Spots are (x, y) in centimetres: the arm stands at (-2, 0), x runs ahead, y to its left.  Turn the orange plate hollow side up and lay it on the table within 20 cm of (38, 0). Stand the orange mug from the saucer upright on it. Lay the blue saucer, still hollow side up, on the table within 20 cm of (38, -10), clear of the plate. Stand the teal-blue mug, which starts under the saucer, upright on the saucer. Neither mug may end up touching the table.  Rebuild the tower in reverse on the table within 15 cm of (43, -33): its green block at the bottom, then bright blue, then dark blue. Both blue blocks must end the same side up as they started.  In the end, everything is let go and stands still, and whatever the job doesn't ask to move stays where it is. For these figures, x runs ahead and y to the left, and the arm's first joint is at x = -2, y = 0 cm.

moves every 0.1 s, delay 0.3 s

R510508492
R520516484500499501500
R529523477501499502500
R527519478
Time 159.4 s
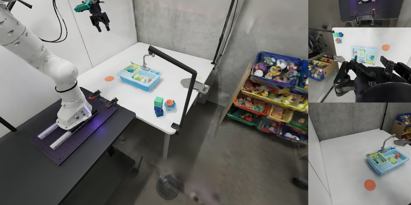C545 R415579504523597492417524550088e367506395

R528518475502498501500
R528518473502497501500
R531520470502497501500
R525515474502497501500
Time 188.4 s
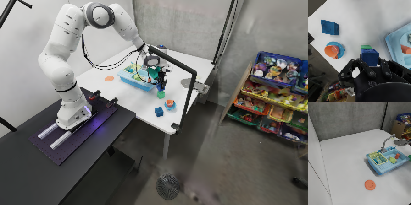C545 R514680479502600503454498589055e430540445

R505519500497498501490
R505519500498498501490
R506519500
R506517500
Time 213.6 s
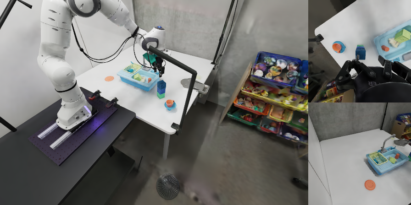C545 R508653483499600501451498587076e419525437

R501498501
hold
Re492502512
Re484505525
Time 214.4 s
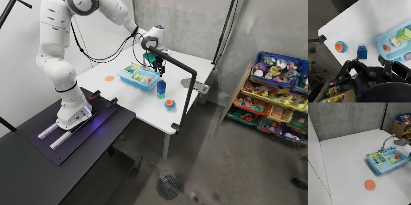C545 R508651482500600500452500588076e416525440

R508503501e477527545
R509499502e476529543
R508497503e476531541
R505496503e476532538
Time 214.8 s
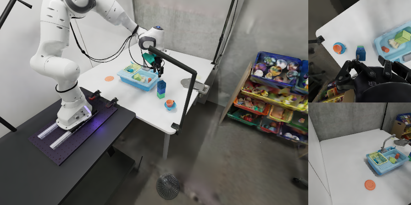C545 R506653482499600501451499587076e409529451

R503498502e476533536
Re477535533
Re478537531
R500500497e480539529
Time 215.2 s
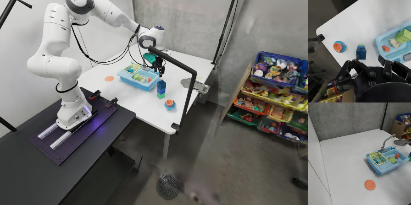C545 R508652483500600500450500587076e402537463

R500500497e481540527
Re485533520
hold
hold
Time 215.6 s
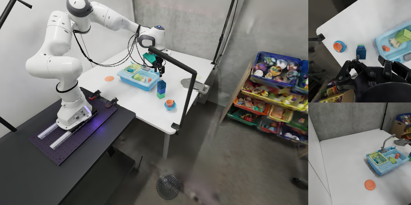C545 R508652483500600500450500587076e397548472

R498498501
R498496502
R498496502
R498497502
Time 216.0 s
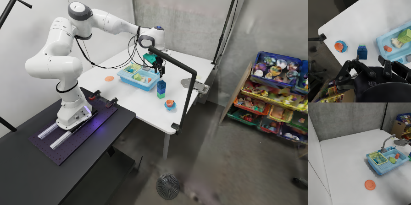C545 R509653482501600498450502587076e394556476

R497499502
R497500502
R497500502
R498500502
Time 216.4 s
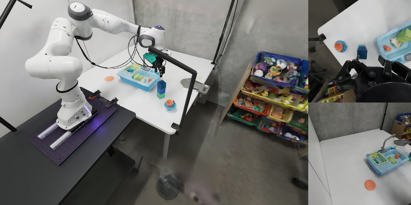C545 R509652483501600499450501587076e393556477

R498500502
R498500501
R498500501
R498500501
R498501500
R498501499
R499501498
R500501498
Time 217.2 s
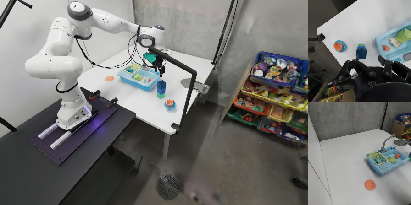C545 R508652483500600500450500587076e393555476

R501501498
hold
hold
hold
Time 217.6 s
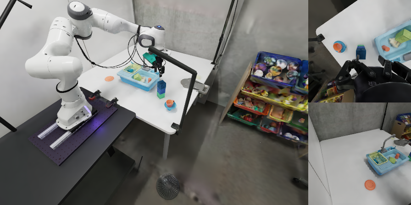C545 R508652483500600501451499587076e393555476

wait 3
R489502507499498499462
R476504515500495499462
R464506522499493499465
R467505519499494499475
R465505520500494499484
R465505519500494499494
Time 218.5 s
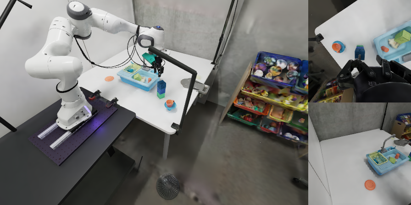C545 R505653485499600501449499586059e391555476

R462505520501494499500
R470503516501495499500
R468503518501495499500
R467504520501494499500
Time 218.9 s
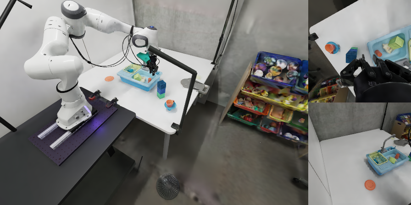C545 R495655492499600499443500582038e383554477

R463505523502493499500
R471503518502495499500
R470503519502495499500
R469504520502495499500
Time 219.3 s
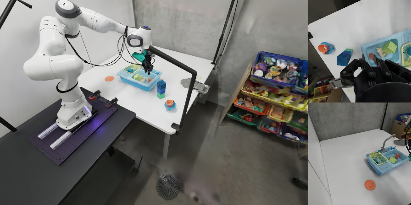C545 R484657498499600499438500578038e375553477

R465504523502494499500
R472503519502496498500
R471503520502495498500
R469503521502495498500
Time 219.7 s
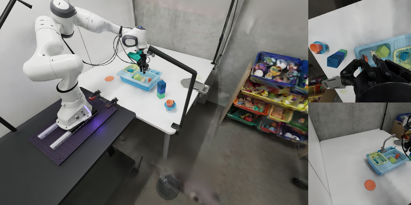C545 R474659504499600498432500574038e368552476

R465504523502495499500
R473503519503497499500
R472503520503497499500
R471503521502497499500
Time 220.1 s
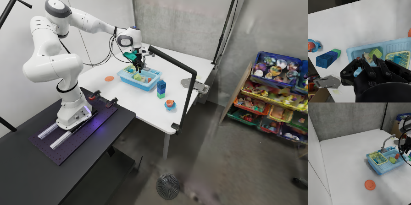C545 R464661510499600498427501568038e361552475

R466504524502496499500
R473502520502497498500
R472502521502497498500
R470503521502498498500
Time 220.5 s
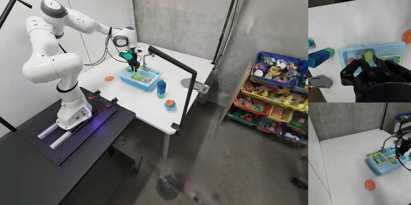C545 R455663516499600498422500563038e355552473

R466504524502497499500
R474503520
R473503522502499499500
R471503524502498499500
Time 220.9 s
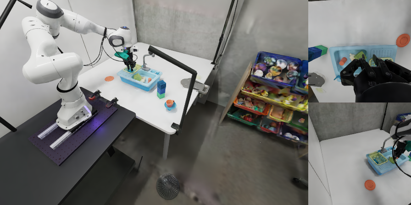C545 R445665522499600499418500557038e350552471

R467504528502497499500
R474503524
R473503526502498498500
R472504527502498498500
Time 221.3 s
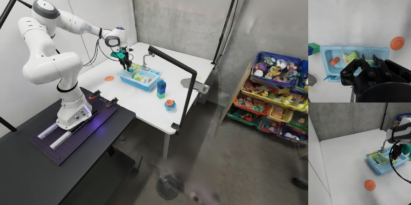C545 R435667527499600499415500552038e345552469

R468505530502497498500
R476504525
R475505525501498498500
R474506526501498498500
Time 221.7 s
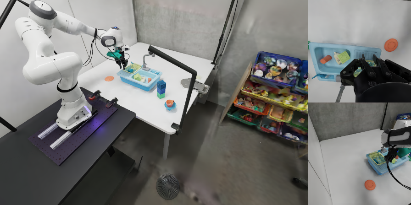C545 R425668533499600499411499546038e341552467

R470507529501497498500
R478507524
R477508524500498497500
R476509524500497497500
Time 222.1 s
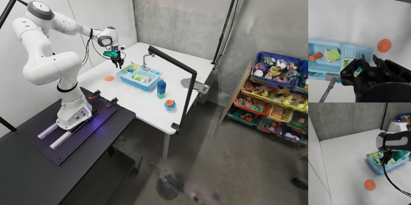C545 R414669540498600500409498541038e338553466

R472511527499496497500
R480511522499498496500
R479513523499498495500
R479515523498497495500
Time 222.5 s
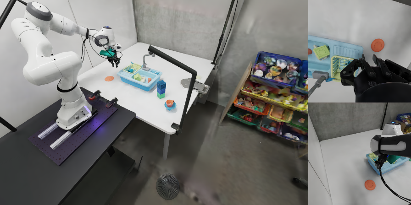C545 R404670547496600501406496535038e336554465

R474517526498496495500
R482516521498497495500
R484524519498497495500
R485532517498496495500
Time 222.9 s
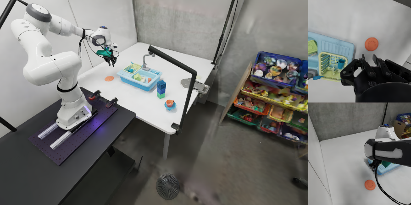C545 R394672553496600502405495530038e334556465

R483539519498496495500
R490534516498498495500
R498541513498498496500
R505548510499497497500
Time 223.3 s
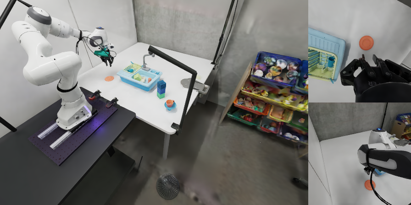C545 R385676558496600502403496523038e333559465

R508552508499497498500
R509549507499497498500
R509544506499497498500
R509539505500497498500
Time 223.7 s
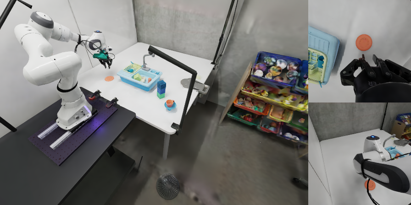C545 R380684561498600501402498518038e332565467

R508535505
R509532503
R509527503500499499500
R510525502
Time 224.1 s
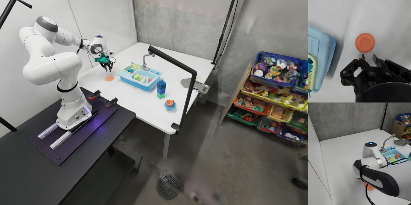C545 R380694562499600501401499515038e333571469

R510524502
R510524501
R509525501
R509526501
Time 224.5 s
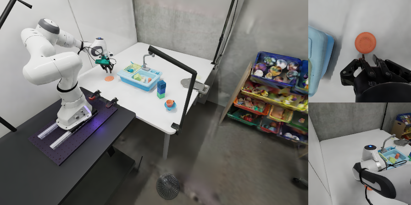C545 R380698562499600501401499514038e334574470

R509523501
R510521500
R510518500
R510516500
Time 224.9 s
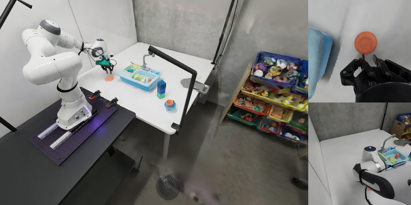C545 R380700562499600501401499514038e334576471

R509516500
R509516500
R509515499
R507511499
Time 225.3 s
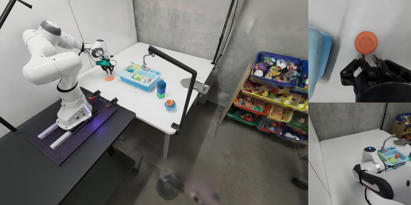C545 R380701562499600501401499514038e335577471

R503505500
hold
R498496501
R499495500
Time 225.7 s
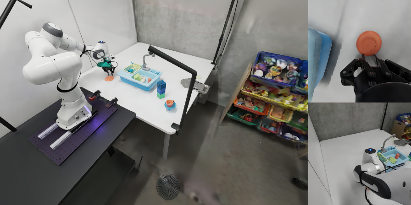C545 R383705562500600501401500514038e335580472

R500496499
R500496498
R499497497
R499498497
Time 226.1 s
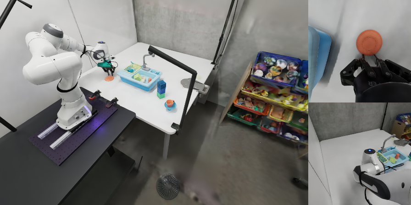C545 R383706563500600501401500514038e335581472

R498498496
R498498497
R498498497
R499498498
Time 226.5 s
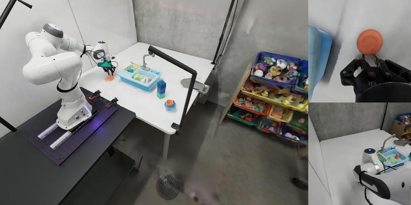C545 R383705563500600501401500514038e336581472

R499499498
R499499498
R499499498
R499499498
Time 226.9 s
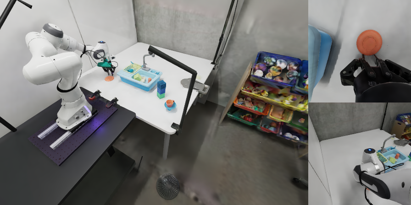C545 R383705563500600501401500514038e335581472

R500499498
hold
hold
hold
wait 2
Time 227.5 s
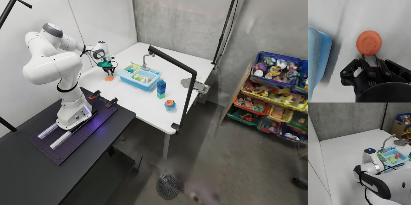C545 R383705562500600501401500514038e335581472

R499503500
R498506500
R498510500500499500500
R498513499
R498513500
R500513501
R501512495500498499500
R501511488500497499500
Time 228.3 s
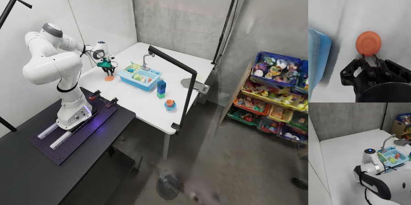C545 R382706562499600500401499514038e335580472

R500511479501493499500
R498510470501490499500
R497510462500488499500
R496509458500487499500
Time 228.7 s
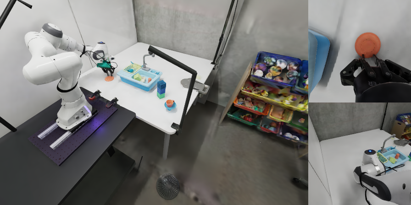C545 R381706560499600500401499513038e334580471

R495509458500485500500
R495509458500484500500
R496510458500483500500
R498509459500483500500
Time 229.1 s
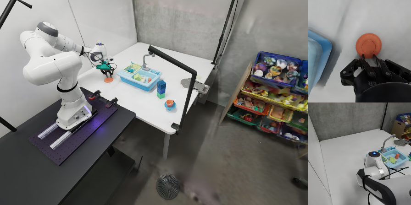C545 R381706553500600500400500503038e330577468

R499510459500482500500
R501510458499482500500
R502511458499481500500
R503512458499481500500
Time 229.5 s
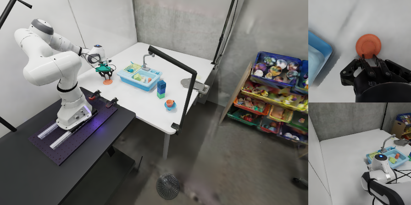C545 R379706543500600501401500487038e326573464

R504510459500481500500
R506509459499481499500
R508509458499481499500
R509506459499481499500
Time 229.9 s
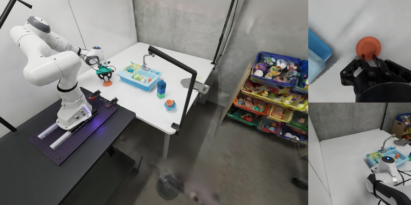C545 R380706534499600501405500470038e324568462

R511507461500482499500
R513506462500483499500
R515507465500484499500
R517505466500484499500
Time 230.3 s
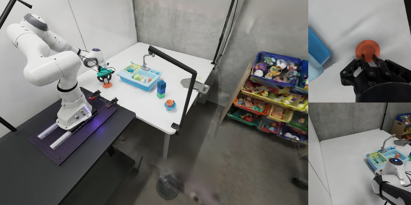C545 R382706524499600500411499454038e323564459

R518504468500485499500
R520505469500486499500
R521505471500487499500
R522502474500487499500
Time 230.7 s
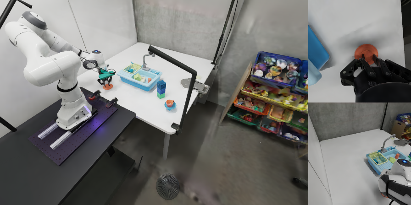C545 R385706514499600500419499441038e323561458

R523502475500488499500
R524502477501489499500
R525502479501491500500
R527502481501492500500
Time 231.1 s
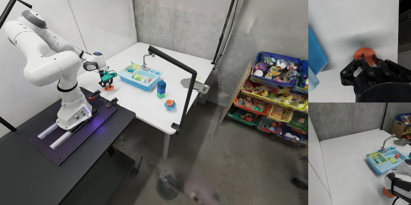C545 R391706505499600499427499431038e324560458

R528502482501492500500
R528502484502493500500
R528503487502494501500
R527504489502494501500
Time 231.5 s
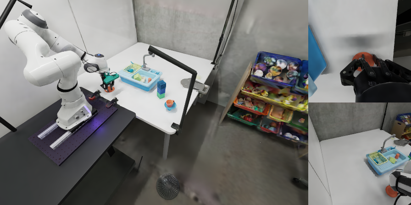C545 R397706497500600498434499425038e325559458

R529505490502495500500
R530506491502495500500
R532507491502496500500
R534507491502496499500
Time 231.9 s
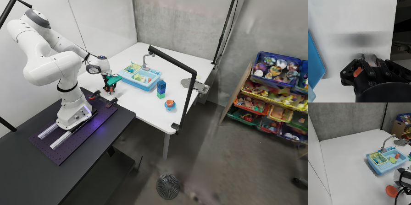C545 R403706489499600498438498422038e327559461

R535507492502497499500
R536507492502497499500
R537506492502498499500
R538506492502498499500
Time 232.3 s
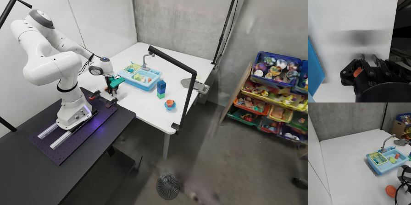C545 R410707484498600498440498420038e330561464

R539507491
R539507491e510528515
R540508489501500498500e508531514
R541509488
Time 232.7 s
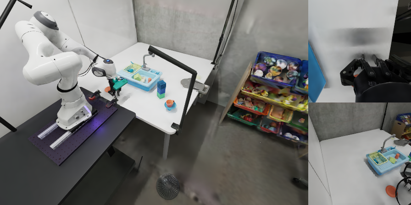C545 R417708479498600499440498420038e333563467

R541510487500501497500
R542511486
R542512485500501498500e512540515
R543513484500502498500e512543515
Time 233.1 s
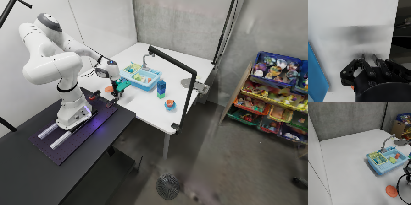C545 R424708474498600500439498421038e336567470

R542510484
R500500500500500500500
R500500500
R495500505
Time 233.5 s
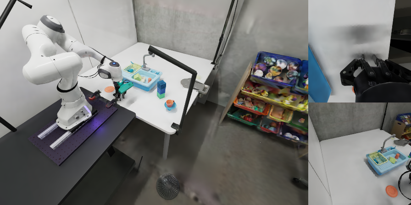C545 R428708470497600500437498422038e338570472

R496500506
R499500506
R501500506
R502500506
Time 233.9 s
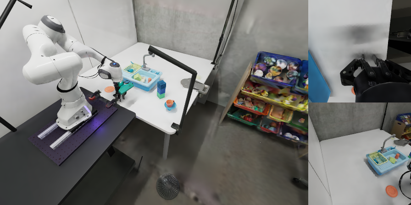C545 R429708468497600499437497423038e338570472

R502500506
R502489512
R501478518
R493474527
R483473533
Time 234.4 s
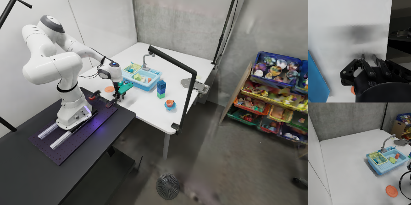C545 R428708468497600499437497422038e337569471

R474476535e476477476
R480482525e479484480
R479488523498500497500
R478492523498501496500
